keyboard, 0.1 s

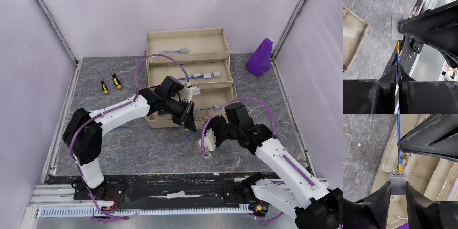R 125 773 395, -65 67 35, -40 -70 59, 24. L 70 771 385, 80 58 -14, 41 -71 -57, 1. Camera 943, -2 86 50, 100 2 0

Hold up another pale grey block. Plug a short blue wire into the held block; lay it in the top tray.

R> x24 L> x1
